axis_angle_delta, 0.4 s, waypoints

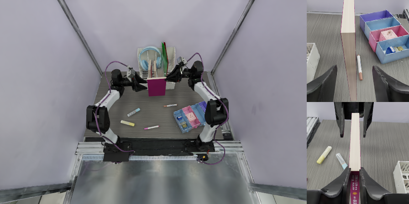R 383 -61 340, -7 100 3, 100 7 -2, 12. L 366 82 296, 3 -100 0, -100 -3 3, 46. Camera -167 10 966, 50 2 -86, 0 -100 -3

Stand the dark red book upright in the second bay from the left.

right position: 0.0 0.0 0.0; rotation: -0.13 0.97 -0.21 0.2; gripper: 0.0
left position: 0.3 -3.0 0.1; rotation: 0.01 0.00 1.00 1.9; gripper: 4.5
